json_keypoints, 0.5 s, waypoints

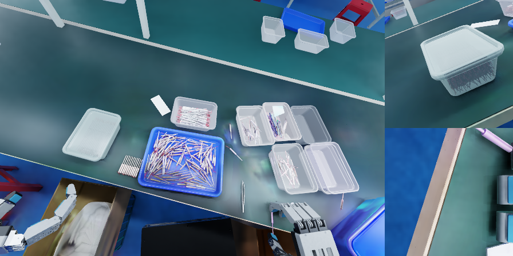R 228 -291 10, 16 6 -99, -83 54 -10, 48, tips -99 -58 141, -114 -133 143, -76 -132 134, -50 -148 131. L 391 472 107, 94 -1 -35, -1 -100 1, 107, tips -104 45 145, -136 173 142, -106 187 141, -75 199 139. Camera 348 62 631, 41 -12 -90, -9 -99 10
{"right": {"points": [209.1, -298.4, 128.3, 256.3, -309.8, 13.4, 199.3, -272.7, 6.6], "thumb": [-98.6, -57.6, 140.8], "index": [-114.4, -133.4, 143.3], "middle": [-76.3, -132.3, 134.4], "ring": [-49.7, -147.6, 130.8]}, "left": {"points": [278.9, 474.3, 148.8, 390.3, 409.0, 107.1, 391.9, 535.9, 105.9], "thumb": [-103.8, 45.4, 144.7], "index": [-136.1, 173.0, 141.6], "middle": [-105.9, 187.3, 140.9], "ring": [-74.7, 199.1, 138.9]}}

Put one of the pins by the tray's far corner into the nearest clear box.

{"right": {"points": [209.3, -296.2, 145.1, 254.9, -307.3, 29.9, 200.1, -271.8, 23.4], "thumb": [-98.1, -58.0, 140.7], "index": [-114.8, -133.9, 143.4], "middle": [-75.4, -131.0, 133.8]}, "left": {"points": [278.6, 473.1, 148.1, 390.9, 407.9, 107.2, 391.2, 536.7, 105.4], "thumb": [-102.5, 46.4, 144.4], "index": [-135.3, 171.9, 141.8], "middle": [-105.6, 186.9, 140.9], "ring": [-74.5, 198.8, 138.9]}}
